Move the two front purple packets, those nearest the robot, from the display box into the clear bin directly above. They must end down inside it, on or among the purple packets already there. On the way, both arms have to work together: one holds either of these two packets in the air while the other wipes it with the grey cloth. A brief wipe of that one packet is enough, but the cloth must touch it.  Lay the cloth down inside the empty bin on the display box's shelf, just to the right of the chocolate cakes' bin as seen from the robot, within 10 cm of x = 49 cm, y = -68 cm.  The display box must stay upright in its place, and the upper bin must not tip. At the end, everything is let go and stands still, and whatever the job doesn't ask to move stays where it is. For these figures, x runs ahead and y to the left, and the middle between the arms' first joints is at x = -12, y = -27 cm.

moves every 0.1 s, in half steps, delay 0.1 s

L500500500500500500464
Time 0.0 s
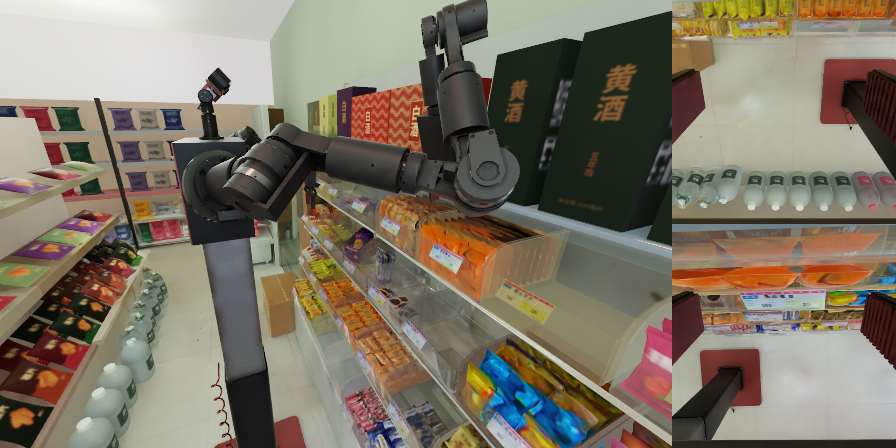C520 R565549410528595511534501406087e551525355 L461609612498600502536502407088e416581622

R500504500 L503498497500500500465
R498504499 L503498497500500500474
R498504499 L501500496499500497494
R499504502 L501500496499500497507
hold
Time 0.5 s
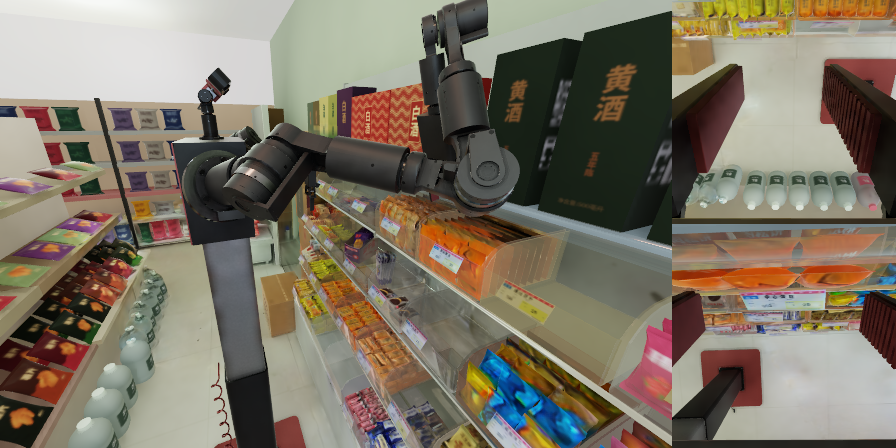C520 R565548410528595511534501406087e551525355 L461609612498600502536502407050e416581622

hold
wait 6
L500504500504500501500e503500499
L501518496509500506500e502506490
L502536490516502509500e501512481
L503552482523504507500e499520471
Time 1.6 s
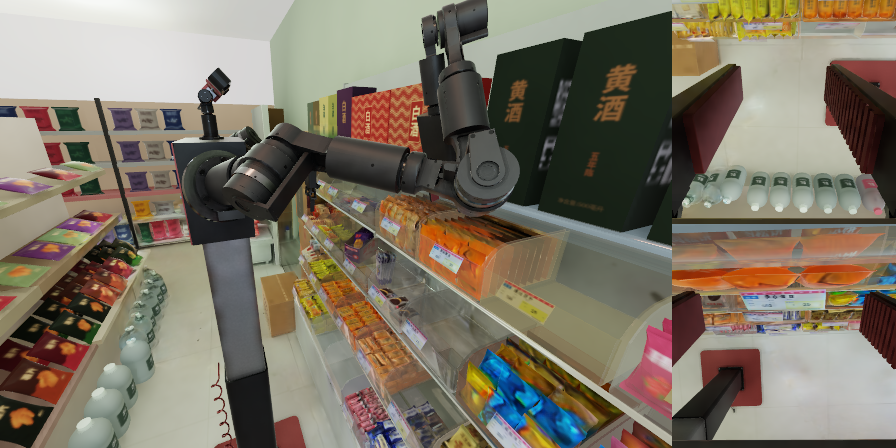C520 R565549410528595511534501406087e551525355 L461612611496600508536509407050e417582619

L502562475527508507500e497526464
L503566467532510506500e496528457
L506562459533514503500e497530454
L507558449530518499500e494530450
L508550443527520496500e492530449
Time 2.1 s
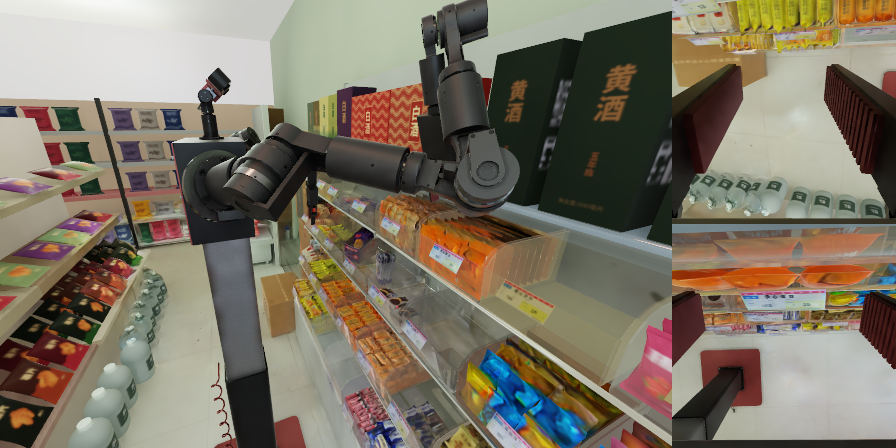C520 R565549410528595511534501406087e551525355 L463627603496593536527535410050e416588610

L509542439523522492500e491526453
L509532441519520490500e489522459
L505522450512516492500e492516467
L503512467506510496500e496510479
L501506487e499504491
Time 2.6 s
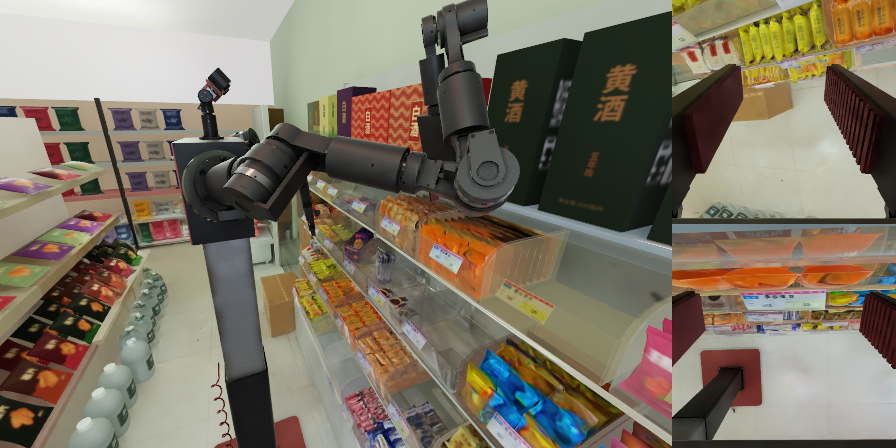C520 R565549410528595511534501406087e551525355 L465635590508587549517547413050e414593600

hold
hold
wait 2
L512502498504504500500e504498500
L543508496514518497500e520492499
L585516493526534495500e535486499
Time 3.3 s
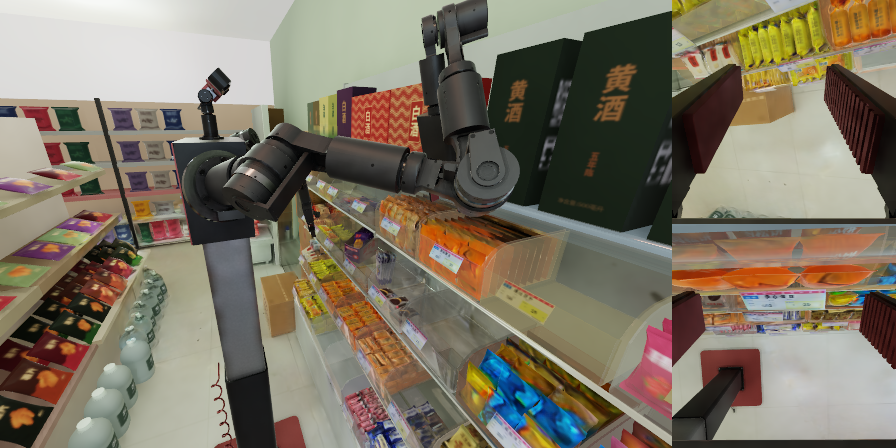C520 R565549410528595511534501406087e551525355 L471636589514584553509552415050e418592599

L620518492540548492500e549478496
L644514491551556490500e557474493
L655506491558562489500e559470492
L653494490560562490500e555470492
L636486488558554491500e549472492
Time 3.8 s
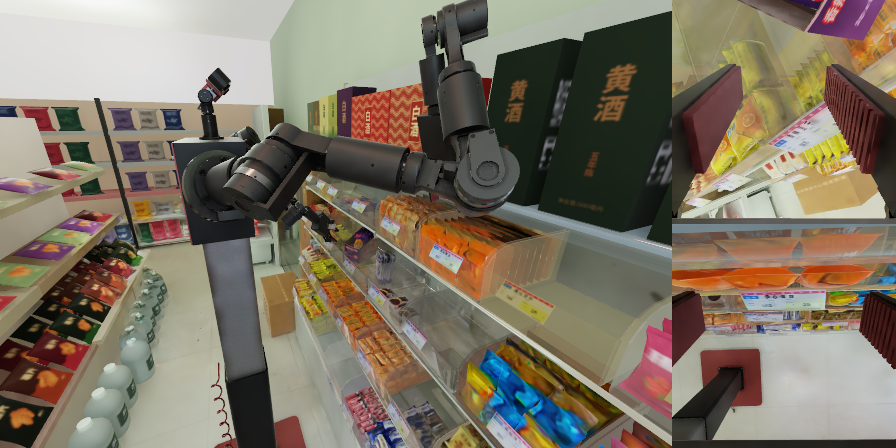C520 R565549410528595511534501406087e551525355 L507639586552552568478585453050e429587598

L608484487548542493500e539478490
L568488491531528497500e524486494
L527494498512510498500e509494499
L506498500
hold
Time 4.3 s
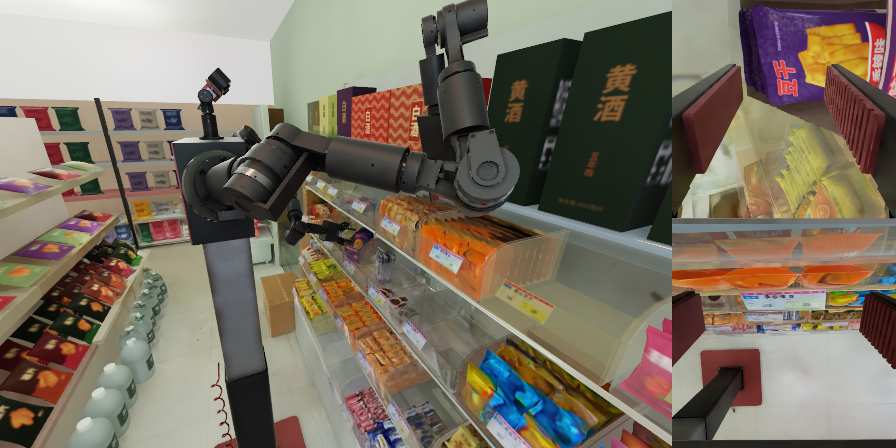C520 R565549410528595511534501406087e551525355 L519637585564538567473593473050e434584597

hold
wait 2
L514512514498500506500e502494512
L544540546490500513500e505478536
L564552571480500518500e506466556
L553536562482498512500e504470549
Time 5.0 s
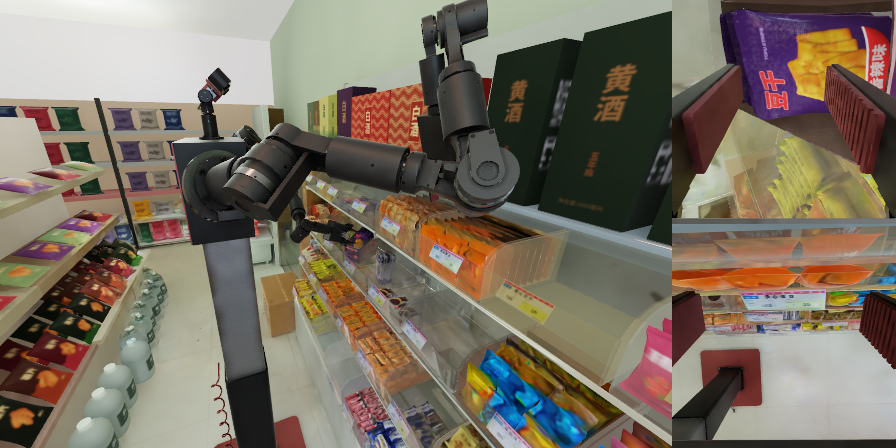C520 R565549410528595511534501406087e551525355 L528645594560549563465587465050e435581601

L523512533491498505500e502486522
L506502507
hold
hold
hold
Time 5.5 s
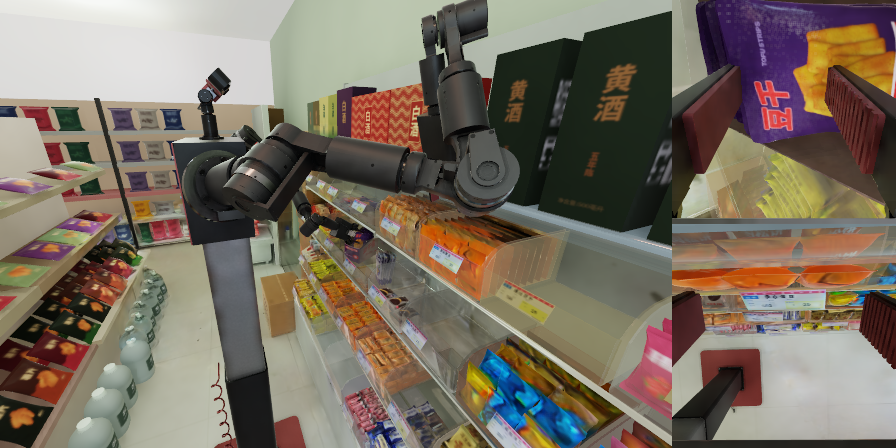C520 R565549410528595511534501406087e551525355 L530646596559552562464586463051e435579605

L500504500
L500504500
L498504499
L498504499
L498506499
L498506499
L501506498
L499506497
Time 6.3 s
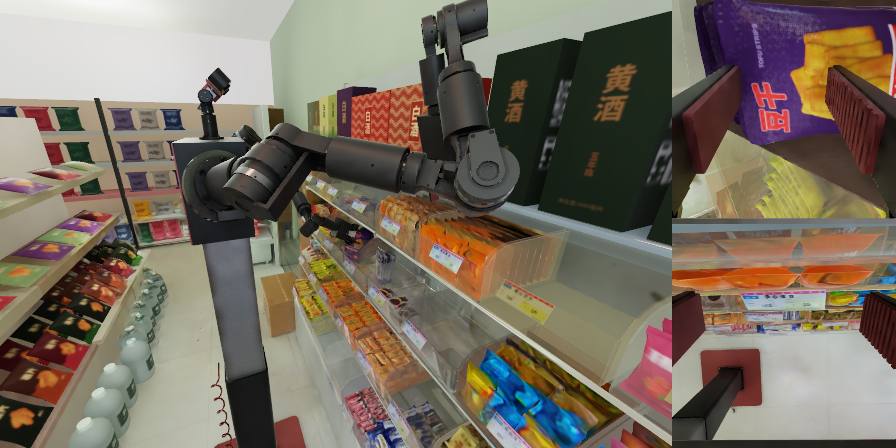C520 R565549410528595511534501406087e551525355 L530646596559551562464586463051e435579605

L500500500
L500500500
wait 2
L492496493500500500496
L485490483
L488492487
L487494484
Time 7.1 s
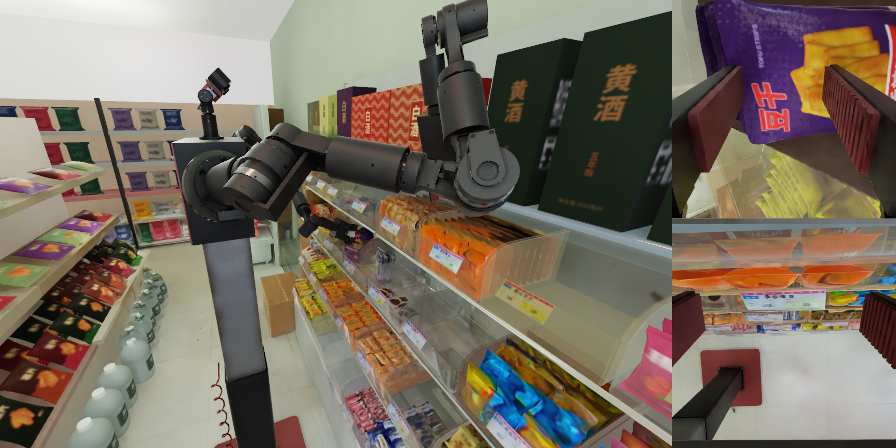C520 R565549410528595511534501406087e551525355 L528645594559551562464586463047e435579604

L483492483499500502500
L486494486
L487496484497500503495
L481494482497500503495
L486496486
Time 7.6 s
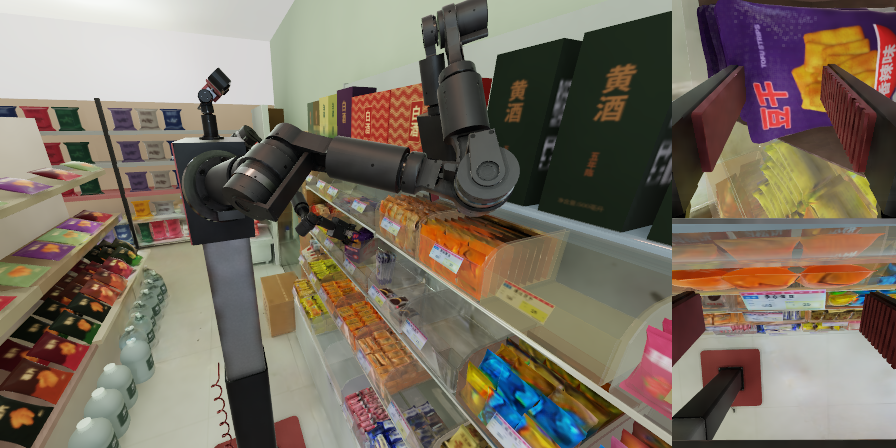C520 R565549410528595511534501406087e551525355 L524643590558553562463585462042e435580604

L487500484494500504500
L482500480491500507500
L484500485493500506500
L484500485495500507500
L481502482493500506500
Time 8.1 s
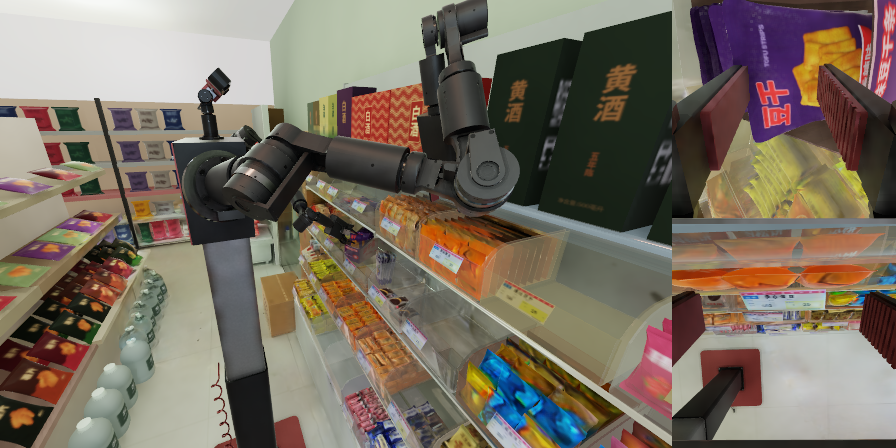C520 R565549410528595511534501406087e551525355 L521643587556559559459581458042e435580604

L487502484494500504500
L485504483496500505500
L480506481495500507500
L484506485496500505500
L491496490
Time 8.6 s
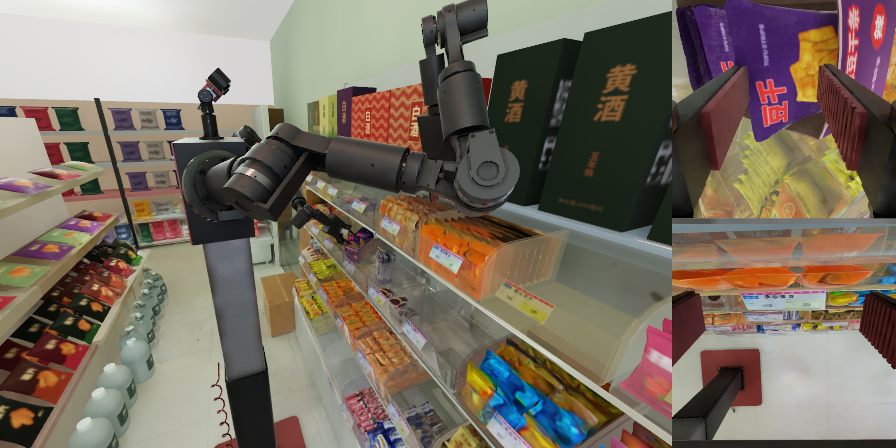C520 R565549410528595511534501406087e551525355 L517643582553563556456578454042e434580605

L493484491
L489484500490510498500
L487486506481520494500
L488494514486512497500
L488494514486512497500
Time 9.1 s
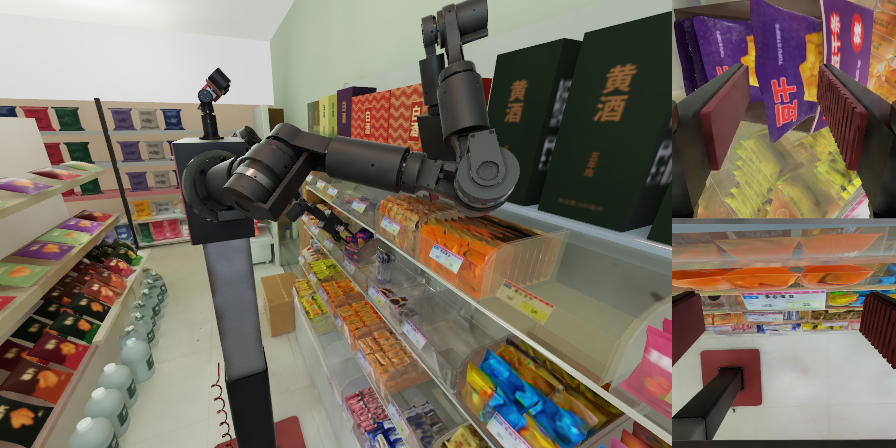C520 R565549410528595511534501406087e551525355 L514641581560568543452573451042e426577615

L487492510480518496500
L487494516486512497500
L488496514486510497500e440480553
L490496509482514497500e428474557
L487496516481512499500
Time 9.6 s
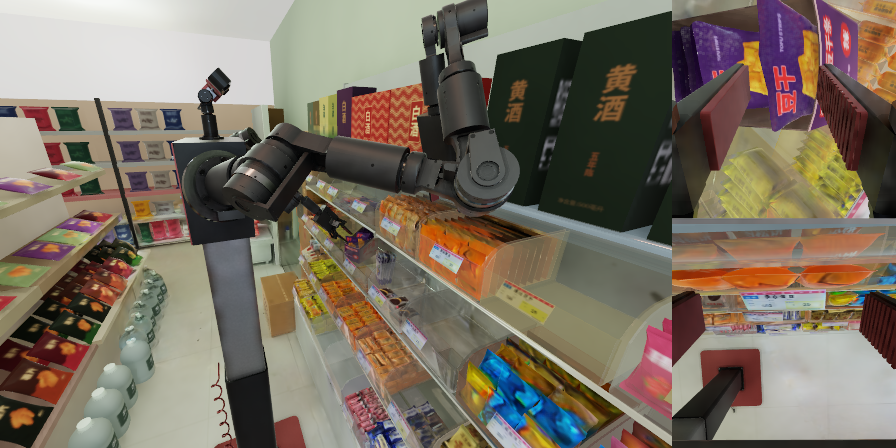C520 R565549410528595511534501406087e551525355 L512639583566571523448566446042e413570630

L488496514483512500500
L488496513484510498500
L490498513486508498500e440466536
L490500513487508499500e443470529
L491500512486506498500
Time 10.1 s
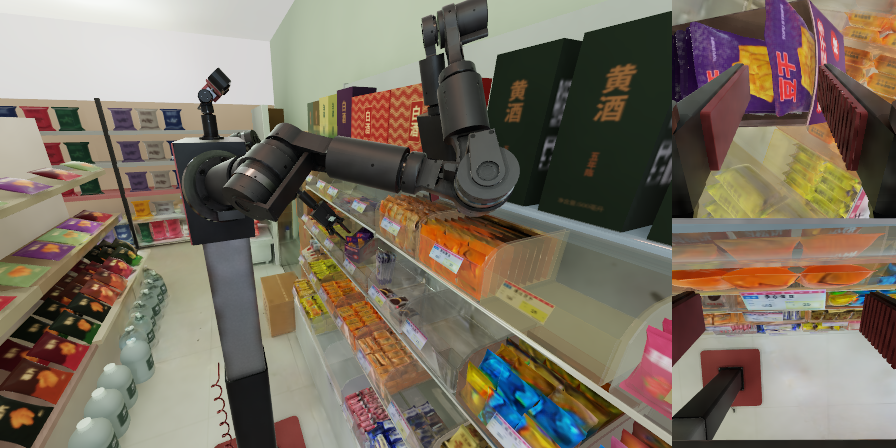C520 R565549410528595511534501406087e551525355 L510638584569572507444559442042e399561640

L492500510488506497500
L494500510490506498500
L494500509492506499500
L494500509492504499500
L495500507492504499500
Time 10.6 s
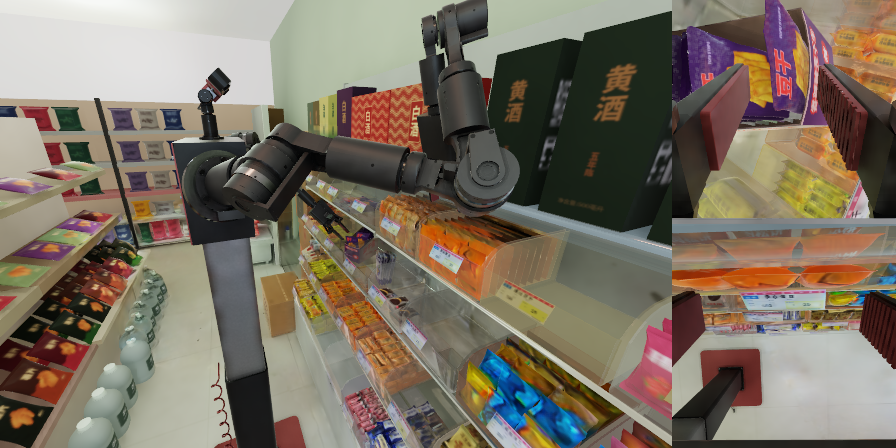C520 R565549410528595511534501406087e551525355 L509638584570571497442554440042e391554645

L495500507494504500500
L495500507494504500500e477490504
L495500507492504499500e475492503
L495502507491502501500
L495502507494502500500
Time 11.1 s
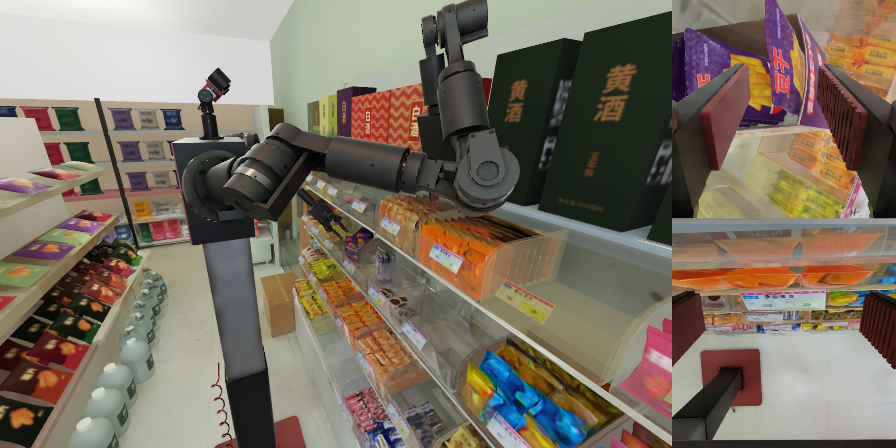C520 R565549410528595511534501406087e551525355 L508638585570571489440550438042e385550647

L498500506492502499500
L495502507492504499500
L495502507492504499500
L495502507492504499500
L498500506
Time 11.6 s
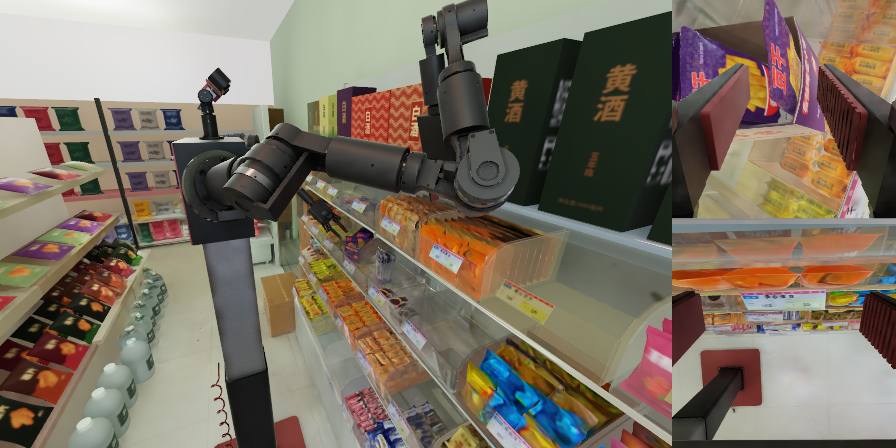C520 R565549410528595511534501406087e551525355 L507638586570568481438546436042e381546648

L498502506
hold
hold
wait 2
L505504498
L508508497
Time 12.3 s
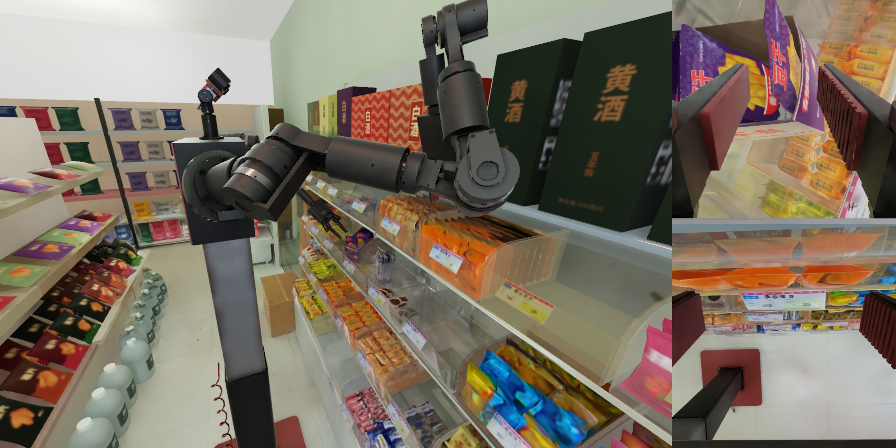C520 R565549410528595511534501406087e551525355 L507638587570569481438546436042e381546648

L510508497
L510508497
L508506497
L505506498
L505506498
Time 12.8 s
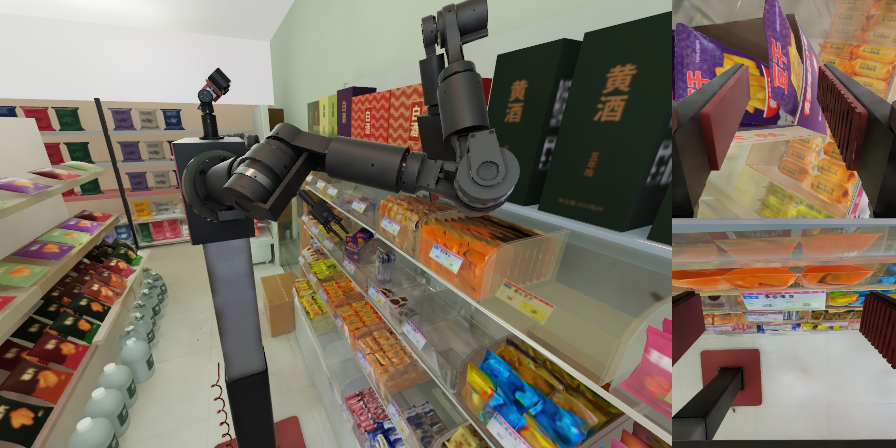C520 R565549410528595511534501406087e551525355 L509640586570568481438546436042e383548647

L507506499
L505504498
L505504498
L505504498
L503504499
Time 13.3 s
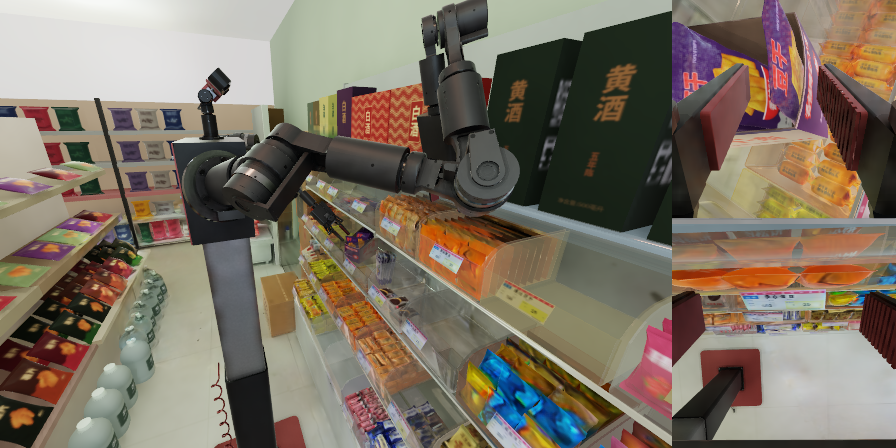C520 R565549410528595511534501406087e551525355 L510641586570568481438546436042e384549647

L503504499
L503504499
L505502498
L503504497
L504504500
